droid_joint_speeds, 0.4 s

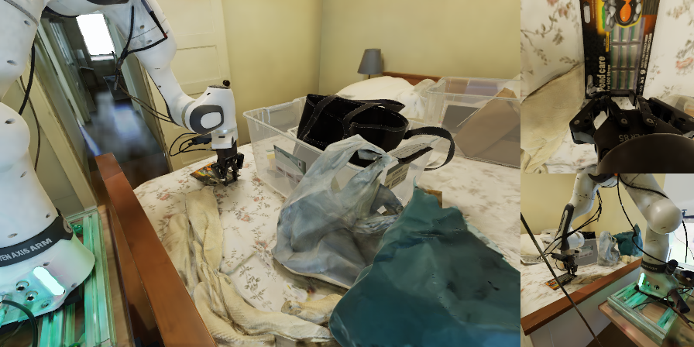R joints 33 39 -8 -121 17 157 89, 521 220 29, 0 0 -100, 97 23 0, 44. Camera 203 -547 534, 44 75 -50, 85 -52 -4

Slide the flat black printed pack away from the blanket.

[0.11, 0.10, 0.08, 0.24, -0.17, -0.11, -0.05, 0.50]
